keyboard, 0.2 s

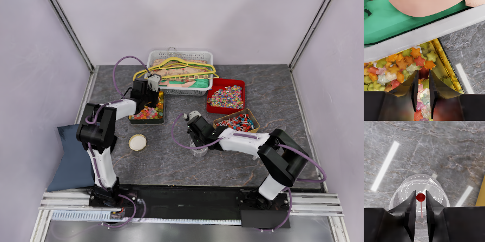R 31 937 431, -29 81 50, 86 0 50, 12. L -172 936 665, 32 64 69, 90 1 -43, 14. Camera 989, -4 87 50, 100 4 0

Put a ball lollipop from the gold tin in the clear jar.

R> r4 z12 L> d2 r20 s4 i1 x14
